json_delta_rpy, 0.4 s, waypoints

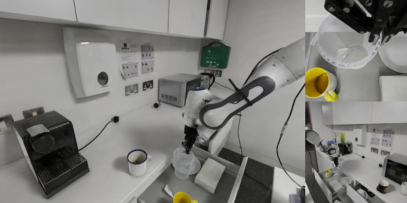R 545 119 36, 2 4 -100, 0 -100 -4, 9. Camera 299 702 547, 60 -72 -35, -77 -64 0

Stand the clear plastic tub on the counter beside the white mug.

{"arm": {"position": {"x": -8.0, "y": 1.1, "z": 125.4}, "rotation": {"roll": 1.0, "pitch": 1.4, "yaw": -0.6}, "grip": 0.01}}
